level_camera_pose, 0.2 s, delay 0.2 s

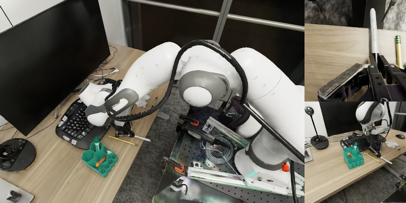R -108 814 458, 51 85 -15, -29 1 -96, 13. Camera 831, 0 77 64, 100 0 0
R473704365551585485471501404013

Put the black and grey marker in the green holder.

R468685359533595498494500400001
